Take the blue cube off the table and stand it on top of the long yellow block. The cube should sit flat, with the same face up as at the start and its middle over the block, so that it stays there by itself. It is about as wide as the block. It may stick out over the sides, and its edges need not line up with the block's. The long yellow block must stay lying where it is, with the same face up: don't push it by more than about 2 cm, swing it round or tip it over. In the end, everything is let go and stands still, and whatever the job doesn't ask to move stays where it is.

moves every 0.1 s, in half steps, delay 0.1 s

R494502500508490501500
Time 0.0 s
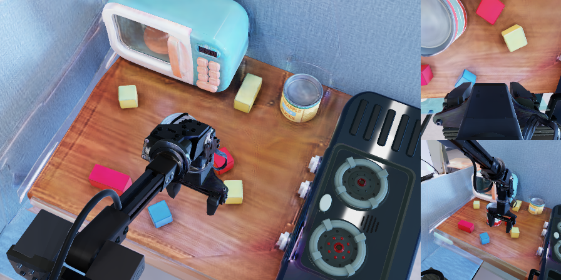C564 R491702323499599486410505543052

R482510495510478503500
R472508494522460504500
R463512489530448504500
R459514485536440505500
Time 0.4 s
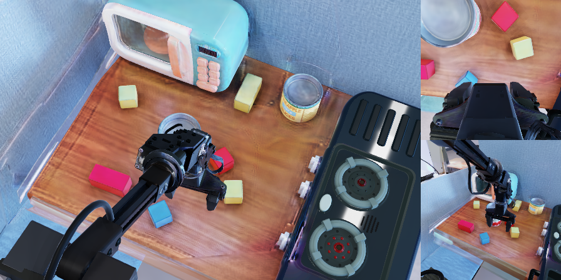C564 R490702324501600501403501524052

R455514487540434507500
R457518483536438505500
R461518483536442505500
R469520482526456506500
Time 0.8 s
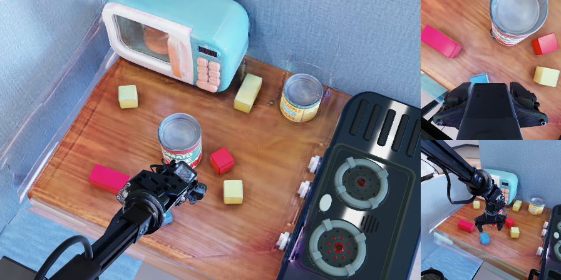C564 R481704323491595530404500473052

R477520484518470503500
R483520487508484503500
R489520487
R493516489
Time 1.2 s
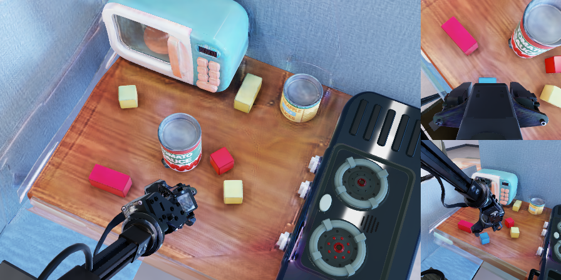C564 R478706322484590540411504456052

R493512489
R491510489
R493510489
R493510491
R491512489
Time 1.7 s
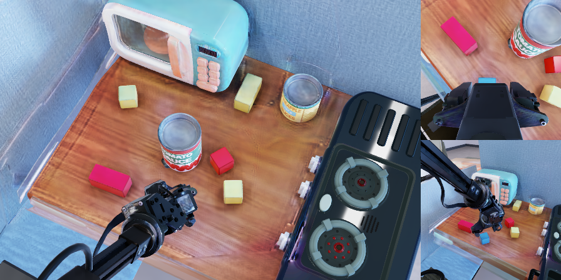C564 R478706322485590541410505456052

R494508494
R496506498
R498504498
hold
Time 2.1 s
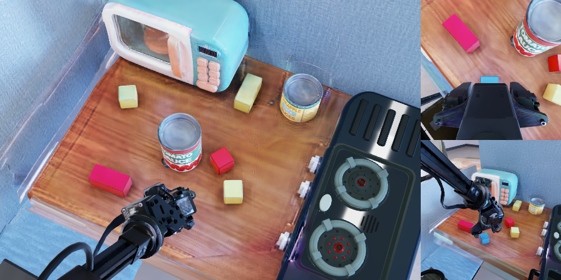C564 R478707321484590540411503455052

hold
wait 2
R500518500
R500534502
R496542498
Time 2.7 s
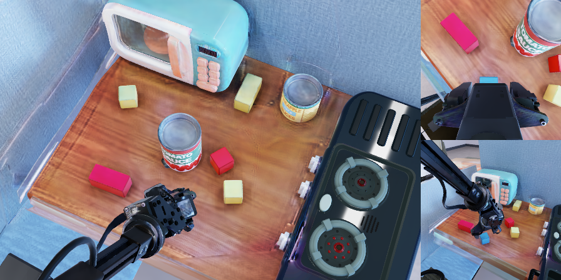C564 R478709322484590540411504455052

R496540498
R498528498
R498520498
R500510500498500500468
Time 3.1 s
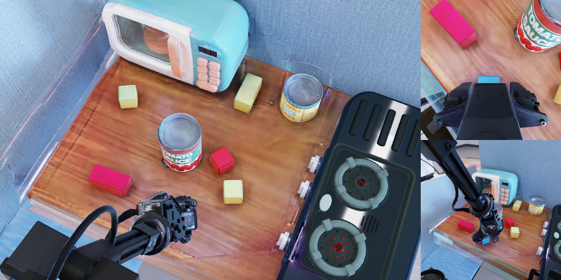C564 R478716322484590540410503456052

R500504500498500500468
R498500500500500500481
R500500500500500500491
R500500500500498500491
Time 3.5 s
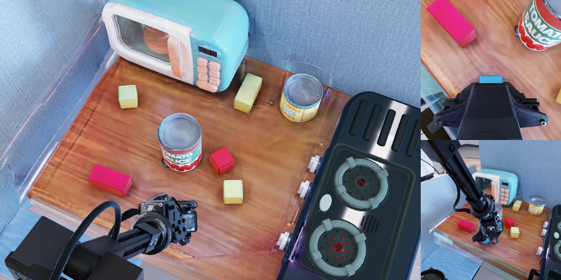C564 R478717321484591539410503456029

R498500502500500500491
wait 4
R500482500500498500490
R500464500500496500490
R513440511502492500490
R530418524506490500490
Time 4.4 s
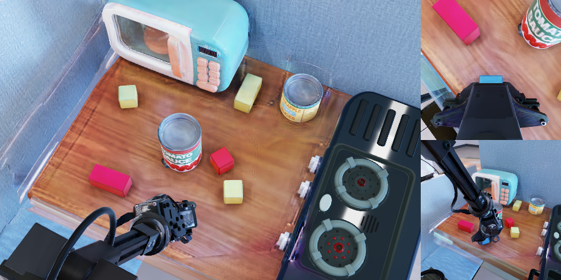C564 R477715320482592535411500454029

R563434549508492499490
R590460563506494496490
R597482571502494498490
R593498573500492502490
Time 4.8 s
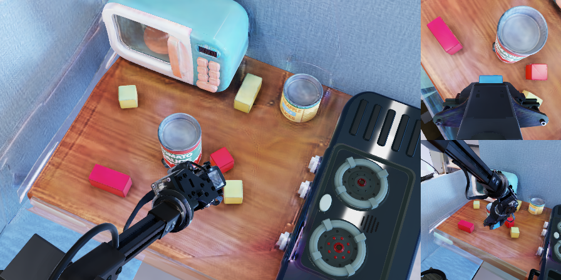C564 R489703330480591537416503446029

R584500585500490502490
R576502588500490500490
R559502595500490500490
R549504598500490502490
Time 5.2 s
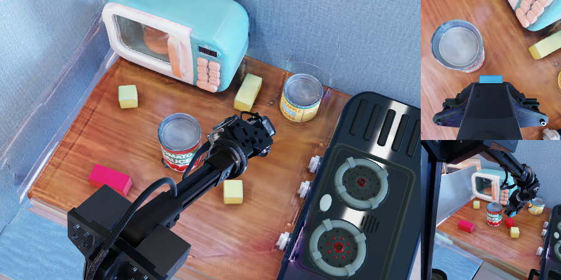C564 R504703347477591535421503439029

R535504601500490500490
R523506598498492500490
R509510589498494502490
R506512579
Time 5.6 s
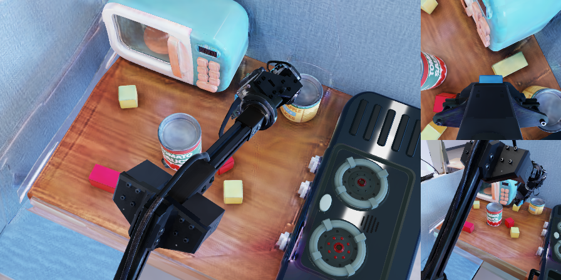C564 R512703367475591534424503436029

R504518550
R504522530
R501512512
R502502502
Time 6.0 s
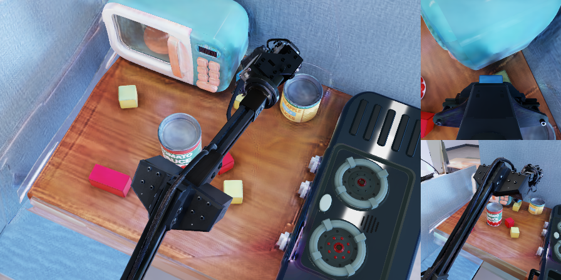C564 R513706376474591534424503435029

R502494502
R500492502
R500494500
R502496498
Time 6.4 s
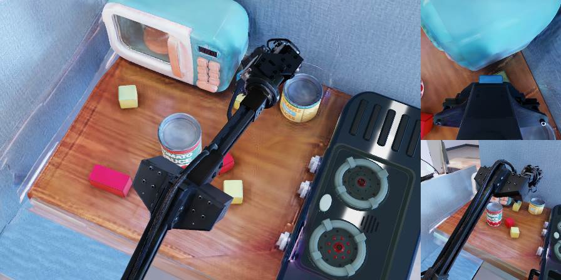C564 R513707377474591534424503435029

hold
R500496502
hold
hold
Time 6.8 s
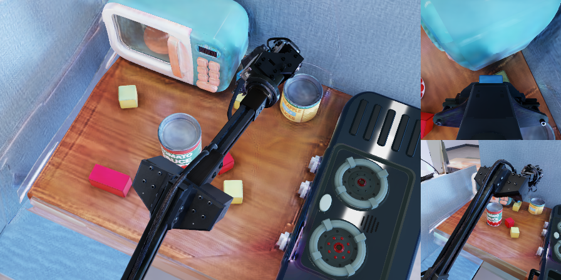C564 R513706377474591533424502435029

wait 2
R506512496
R512522495
R510524497
R510524497
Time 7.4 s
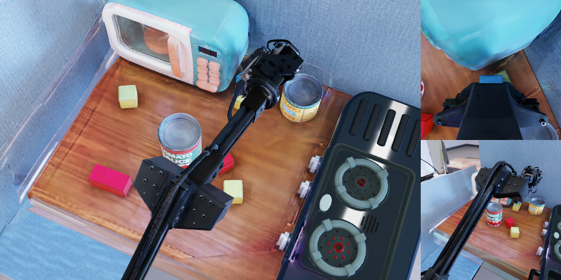C564 R513709376473591532424501435029

R508510501
R506504500
R506504500
R506504500
R506504500
R506506500
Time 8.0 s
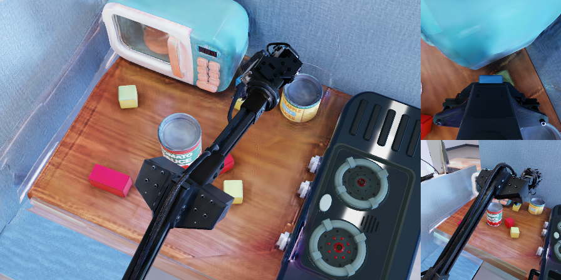C564 R513710376473591532424500435029

R506504500
R502504500
hold
R502504498
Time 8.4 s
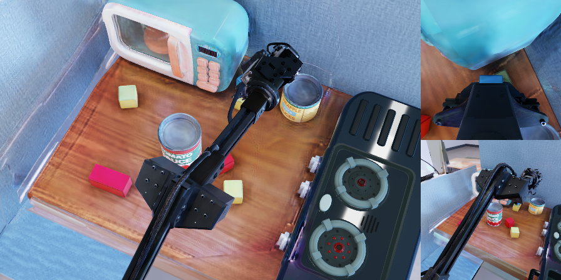C564 R513710377474591532425502434029

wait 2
R502502498500500500515
R500500500500498500515
R500500498500500500510
hold
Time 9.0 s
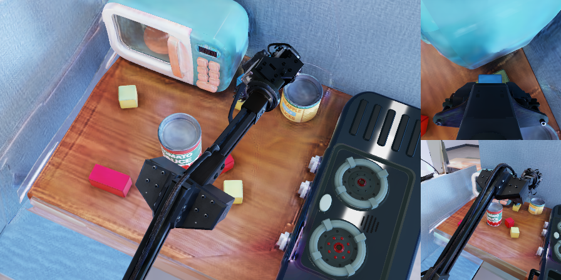C564 R514710377474591533425503434042

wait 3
R500480500
R502460500
R498438496500500500509
R495424492500500500509
R497424492502502498505
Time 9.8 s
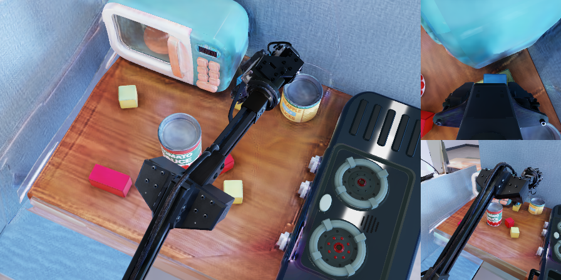C564 R512707375472591531426500433048

R497440488
R497468488
R499484492
R500492494
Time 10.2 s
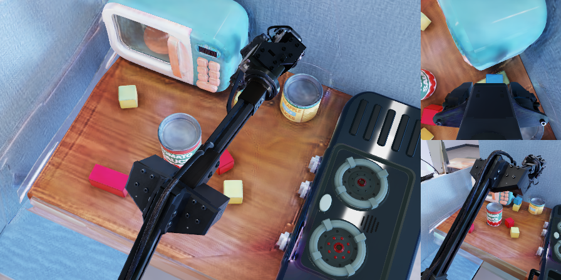C564 R512697375474590534426504433050

R500490496
R500492496
R500490496
R500492496
R502494496
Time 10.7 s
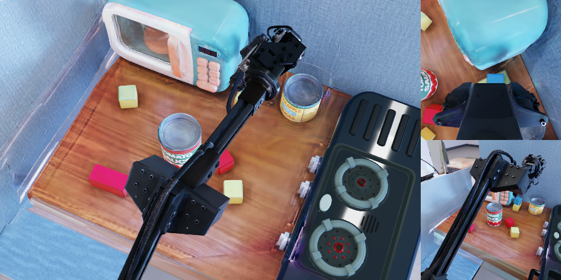C564 R512697375474591533426503433050

R500496498
hold
hold
hold
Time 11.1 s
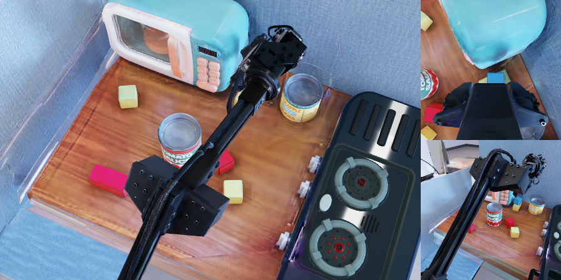C564 R512696374474591533425503434050

hold
hold
hold
hold
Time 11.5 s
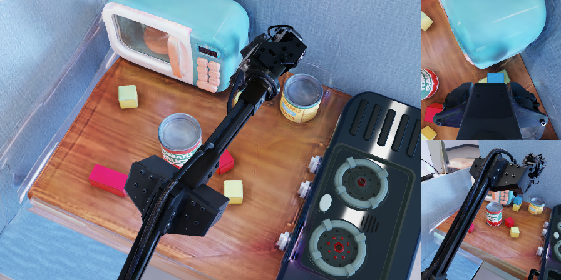C564 R512696374474591533425503434050

hold
hold
hold
hold
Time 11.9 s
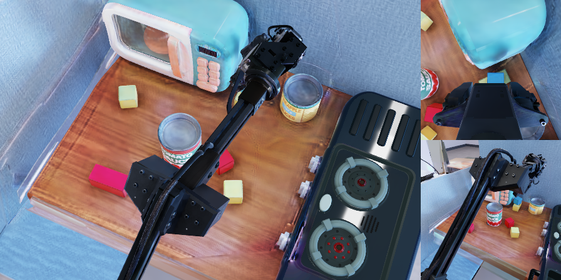C564 R512696374474591533425503434050

hold
hold
hold
hold
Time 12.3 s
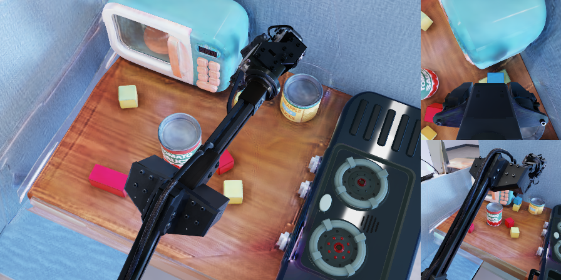C564 R512696374474591533425503434050

done
